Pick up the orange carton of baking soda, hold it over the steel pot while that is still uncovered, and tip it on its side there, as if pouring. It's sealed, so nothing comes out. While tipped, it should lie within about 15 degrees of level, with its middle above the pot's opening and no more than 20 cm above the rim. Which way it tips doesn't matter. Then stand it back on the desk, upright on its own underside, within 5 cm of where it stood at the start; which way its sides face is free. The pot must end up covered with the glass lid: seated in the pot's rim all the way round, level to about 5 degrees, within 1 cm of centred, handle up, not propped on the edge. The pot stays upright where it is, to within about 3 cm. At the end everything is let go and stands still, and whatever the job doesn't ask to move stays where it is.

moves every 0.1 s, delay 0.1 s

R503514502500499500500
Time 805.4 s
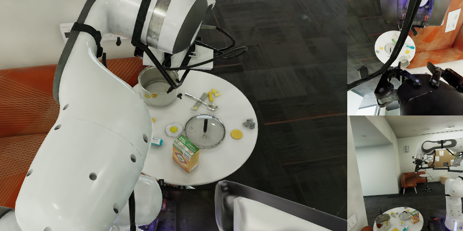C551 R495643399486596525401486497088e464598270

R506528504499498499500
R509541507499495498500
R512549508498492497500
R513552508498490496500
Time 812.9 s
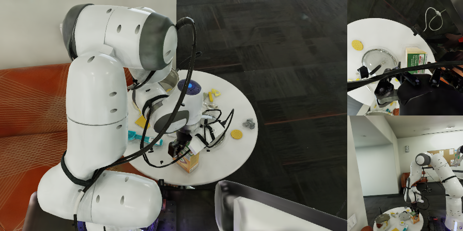C551 R511762411500600500426500433088e475599374

R500500500500500500460
R500500500500500500460
R500500500500500500460
R500500500500500500460
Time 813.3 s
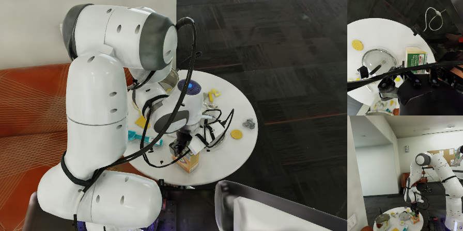C551 R511762411500600500426500433061e475599374

R500500500500500500460
R500500500499500500460
R500500500499500500460
R500500500499500500460
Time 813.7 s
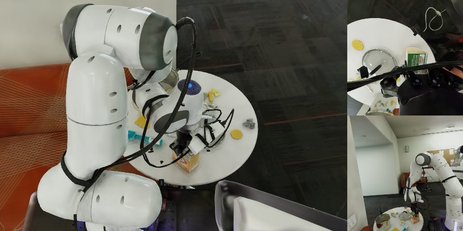C551 R512762412500600500426500433050e475599374

hold
hold
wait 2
R500486500
R500471500
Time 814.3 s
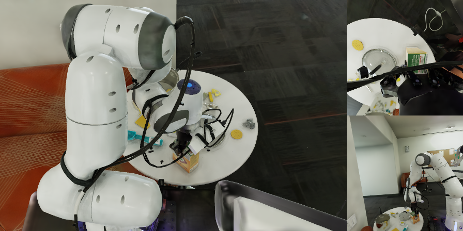C551 R512762411501600499426500432050e474599374

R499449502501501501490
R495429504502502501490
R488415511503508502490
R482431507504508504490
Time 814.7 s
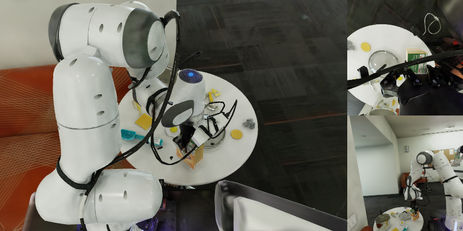C551 R516753413504600496426500433050e470595368

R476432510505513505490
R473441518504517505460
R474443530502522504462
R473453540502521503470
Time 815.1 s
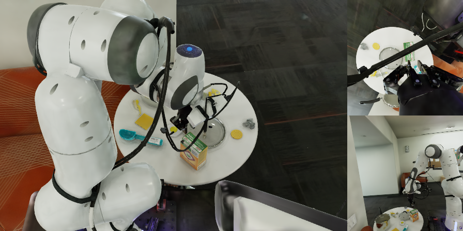C551 R512734419503600499418501443027e468585352

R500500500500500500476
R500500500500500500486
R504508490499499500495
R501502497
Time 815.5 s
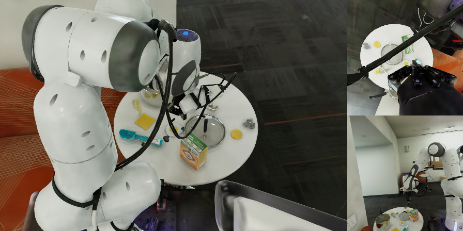C551 R509728424501600499413500450000e469584348

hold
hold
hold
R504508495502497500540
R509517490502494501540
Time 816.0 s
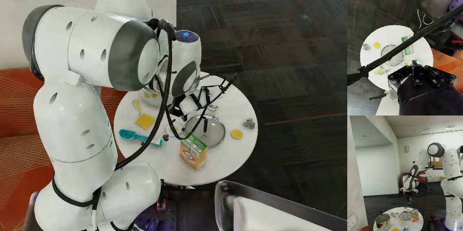C551 R510728424502600498413500451001e468584349

R514526484502490501540
R516530482502487501540
R515529484501486500540
R510522489501489500540
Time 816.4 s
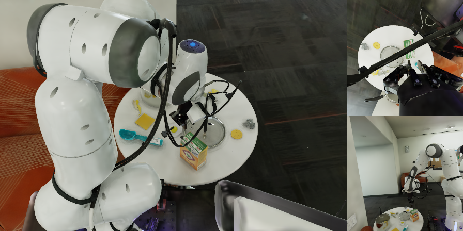C551 R514734420500600500417500443034e469585352

R507518492501491500540
R505515494501493500540
R505514494501494500531
R505512494501495500522
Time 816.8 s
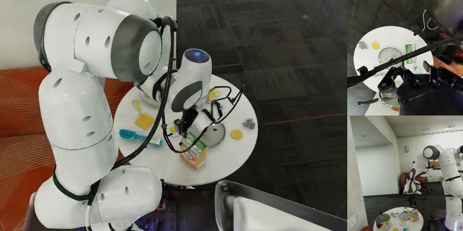C551 R516739417500600500422500437071e469587356

R505511495502495501512
R504511495502496501500
R504510495502496500500
R504510495501496500500
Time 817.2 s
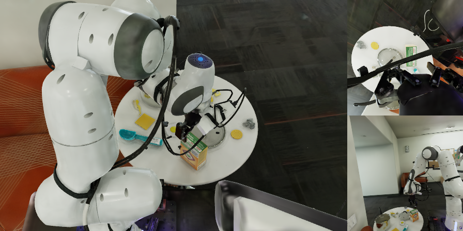C551 R518741415500600500425500434088e470588358

R502508497501497500500
R500506498
R500504499
R499503500
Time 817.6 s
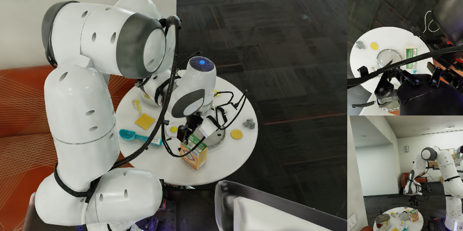C551 R519743414500600500426500433088e471589360

R499503500
R499503500
R500502499
R500502499
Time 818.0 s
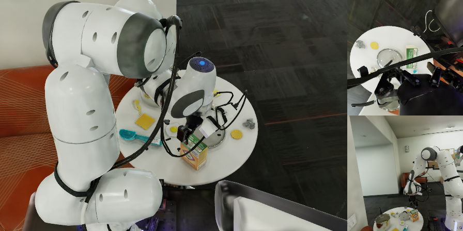C551 R519743415500600501427500432088e471589360

hold
hold
hold
hold
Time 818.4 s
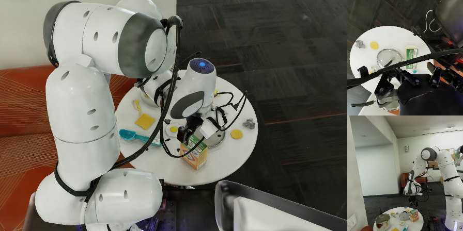C551 R519744414500600501427501432088e471590361

R499512500
R499524501
R500524500
R502529500
R503528502
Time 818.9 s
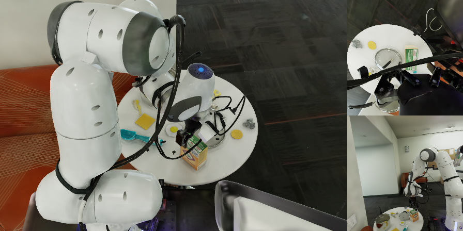C551 R518748414499600502427501432088e472592364

R503526505
R504524506
R504520507
R504517507
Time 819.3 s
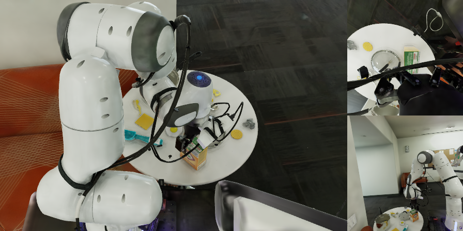C551 R518755413500600501427501432088e474596369

R504514507
R503513507
R503512506
R503512506
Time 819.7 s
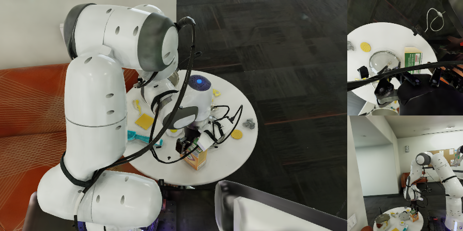C551 R518759413500600501427501432088e476598372

R503510506
R503507506
R502504506
R502503506
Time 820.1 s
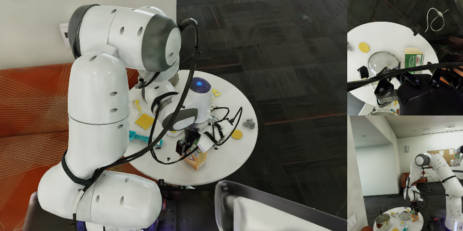C551 R518762413500600501427500432088e477600374

R502502506
R502502505
R501501503
hold
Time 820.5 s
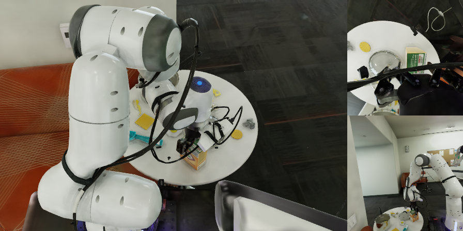C551 R519762415500600501427501432088e477601375

hold
hold
hold
hold
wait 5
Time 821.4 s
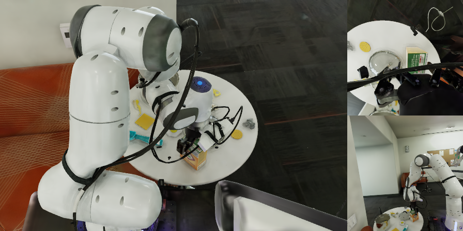C551 R519762415500600501427501432088e478601375

hold
hold
R500499500500500500460
R500499500500500500460
R500499500500500500460
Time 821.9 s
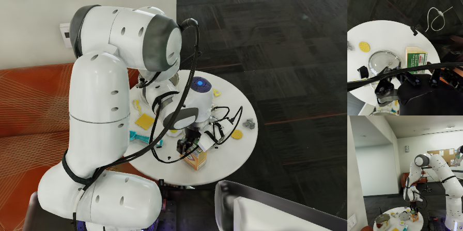C551 R518762415500600501427500432080e478601375

R500499500500500500460
R500499500500500500460
R500499500500500500460
R500499499500500500460
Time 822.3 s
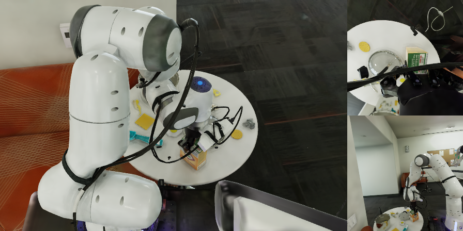C551 R518762415500600501427500432050e478601375

R500499499500500500460
R500499499500500500460
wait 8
R500486500
R500473500
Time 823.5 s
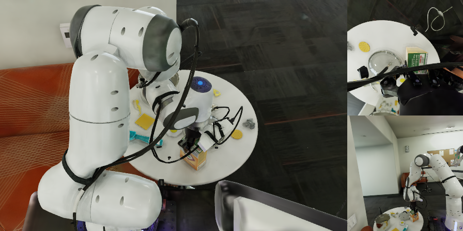C551 R519762415499600501427500432050e477600375

R499451501
R497433503501502499490
R491421510502508500490
R485415516503513501490
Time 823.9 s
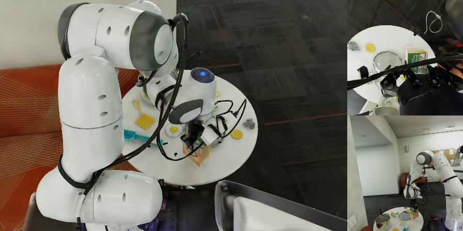C551 R521752415501600499426499432050e473595368

R478421529503519501490
R475428540503523501490
R476445547502522500490
R480459551501520499490
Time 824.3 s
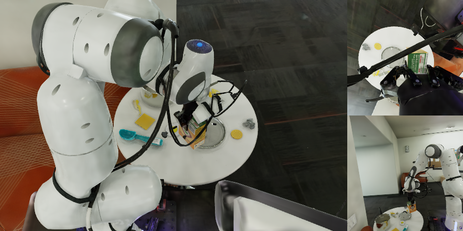C551 R515731422498600500416499446050e470585352

R486470552501519498490
R495481541500514497490
R496487543500513497490
R495491547499514497490
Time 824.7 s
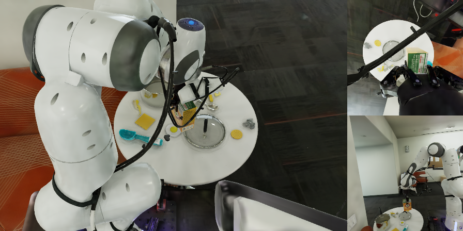C551 R509722432497600502408498461050e468584349

R491493555499516497490
R492495549499513497490
R490498552500513497490
R489500554500514497490
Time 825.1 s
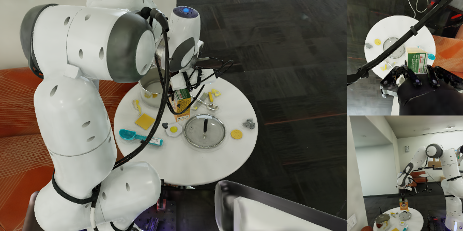C551 R506719442497600501404498474050e466586354

R487500559500516497490
R490500550499513497490
R489501552499513498490
R488502554500515498490
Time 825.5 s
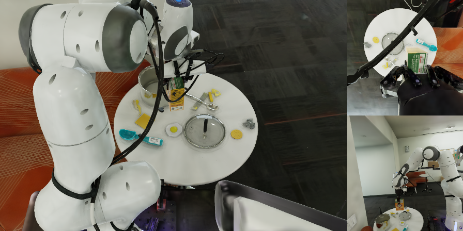C551 R502719453498600501401498487050e462589361

R486502559500516498490
R488503550500513498490
R486503552500513498490
R485504553500514498490
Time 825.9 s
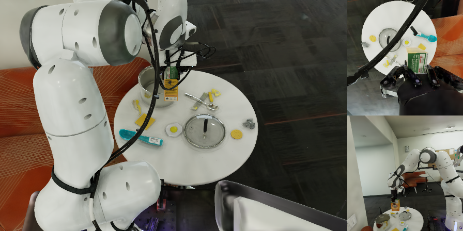C551 R498718464498600501400498500050e459594368

R483504558500516498490
R486504550500513498490
R486505551500513500490
R485506553500514501490
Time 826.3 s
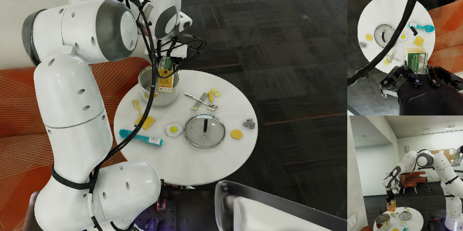C551 R494718475498600502401498514050e457599374

R483506558500516503490
R488507548500512502490
R489509547502510508490
R491510545504510514490
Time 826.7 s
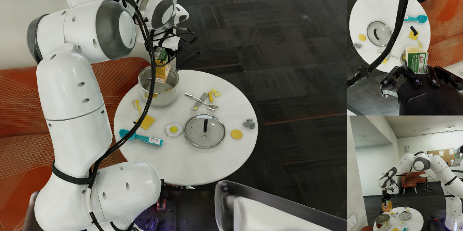C551 R490717486495600502404495526050e456604380

R494509537504508513490
R497508532505506516490
R497508528506504519490
R496508522508504522490
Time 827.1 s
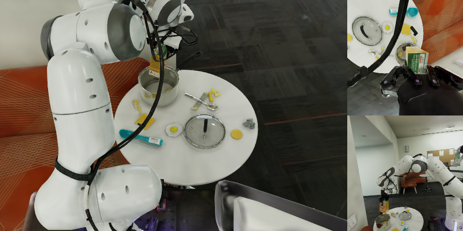C551 R488717494481598508408480533050e460609384

R499509516509504524490
R501509511510503525490
R501509508510502526490
R500510507510501526490
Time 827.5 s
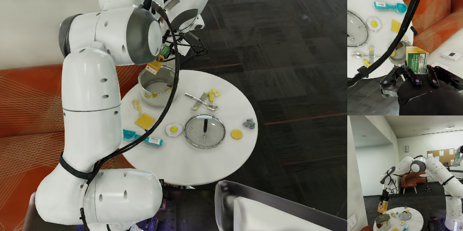C551 R489718497459590518417456534050e469610385

R500510507510500526490
R499511507510500526490
R499511508511500526490
R499512510511500526490
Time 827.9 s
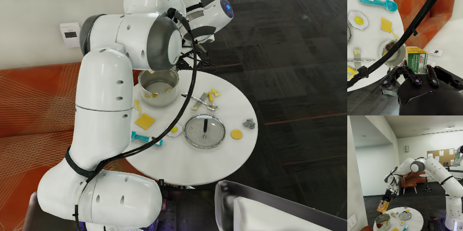C551 R490718495438574526431433528050e479613386

R499512510511500527490
R500512511510500527490
R500513511510501527490
R501513511510501528490
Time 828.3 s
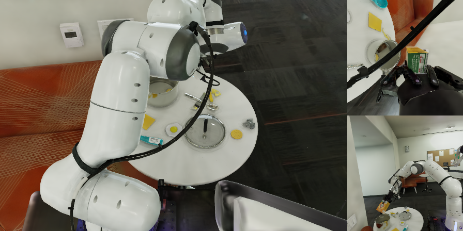C551 R490719495422553532450415519050e489619387

R500513511510501528490
R501513511510501528490
R501513511510501529490
R501513511510501527490
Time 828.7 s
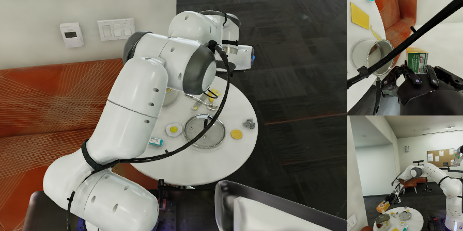C551 R490721495412529537473404509050e499630388

R501512510509500525490
R501511510506500518490
R501508510503501512490
R500505509501501507490
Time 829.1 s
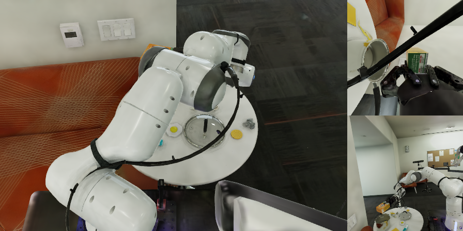C551 R491723495408508538492400501050e505643389

R499502508500501505490
R499502507500501505490
R498503505499501505490
R499505504499501505490
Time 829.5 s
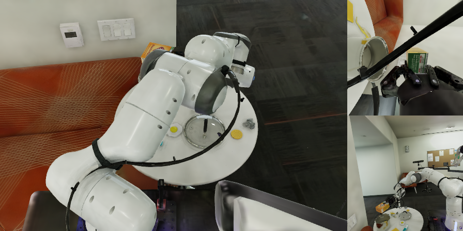C551 R491723497408506538493400499050e506646389

R500506502498501504490
R501504501498500503490
hold
R501498501
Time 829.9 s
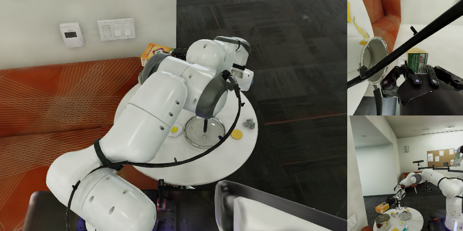C551 R491725497408502539497400500050e507649389

R500497501
R499498500
R498499499
R498501498
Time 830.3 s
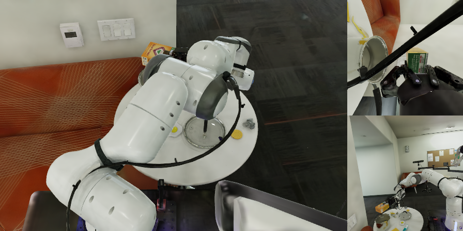C551 R491724498408502539498400500050e507650389

R498501498
R498501498
R498501498
R498501498
R498501498
R498501498
R499501498
R499501498
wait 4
R500499499499500494490
R500498499497500489490
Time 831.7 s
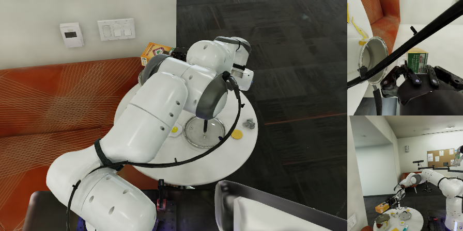C551 R490724498408502538498400501050e507649389

R500497500494501482490
R500496501492501477490
R498494500490501474490
R497493499489501473490
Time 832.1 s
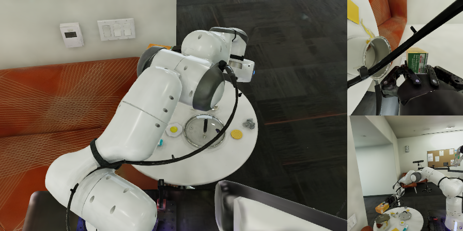C551 R491724498409518538483402505050e503641389

R497493498488502473490
R498495498488502473490
R498496498488502473490
R498497498488502473490
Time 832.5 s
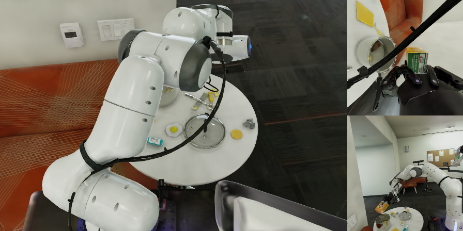C551 R490721499417545534458411515050e494627389

R499497499488502473490
R499497500489502473490
R499497501489502473490
R499497502489502473490
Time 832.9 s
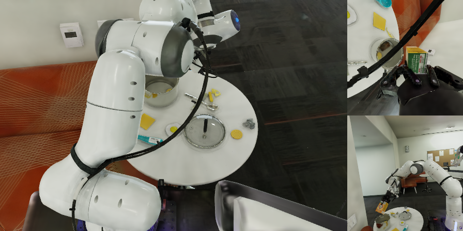C551 R489720498432568527436427525050e483617387

R499497503490502472490
R500497504490502472490
R500497505491500472490
R500497506492499472490
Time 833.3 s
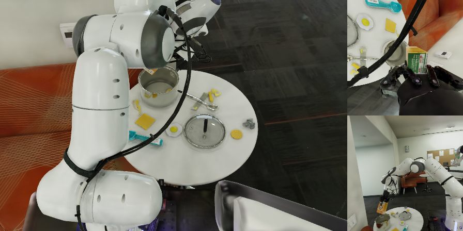C551 R488720497453586517420450533050e473612387

R501497502492498472490
R503497499493497472490
R506497487494495473490
R509497478495492473490
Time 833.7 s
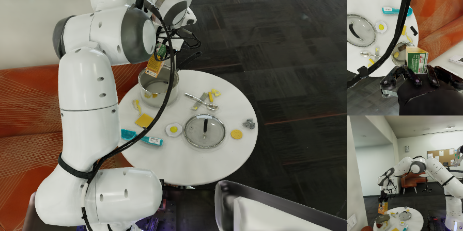C551 R487720495477597506409476534050e464611386

R512497467497489479490
R513496461500486486490
R514495458501485491490
R512493468502487494490
